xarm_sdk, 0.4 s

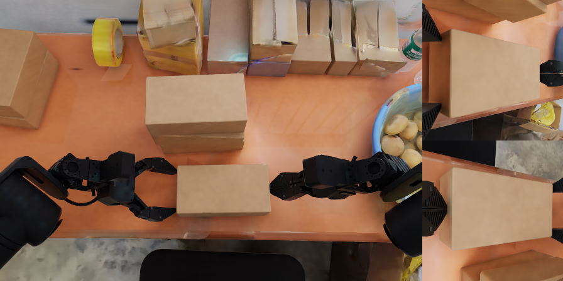R 292 -96 76, -4 57 -82, 100 7 1, 0. L 277 134 60, 6 -73 -68, -100 -8 0, 81. Camera 153 44 801, 32 2 -95, 5 -100 0
right.set_servo_cartesian([291.6, -95.8, 75.9, 179.5, -35.0, 94.4])
right.set_gripper_position(0)
left.set_servo_cartesian([276.5, 134.5, 59.7, 179.8, -47.5, -85.3])
left.set_gripper_position(635)

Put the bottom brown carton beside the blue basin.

right.set_servo_cartesian([277.8, -145.6, 80.8, 180.3, -36.1, 91.8])
left.set_servo_cartesian([277.7, 64.8, 68.3, 179.8, -49.2, -89.4])
left.set_gripper_position(627)
